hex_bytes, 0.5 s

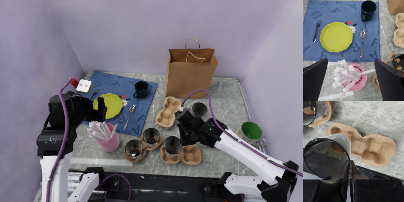R 144 762 288, -23 90 37, 96 15 22, 3. L -230 585 370, 20 44 88, 98 -1 -22, 87. Camera 935, 0 83 56, 100 0 0

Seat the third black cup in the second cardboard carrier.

7A77E68498017FB7FAFC3800800800800800800003
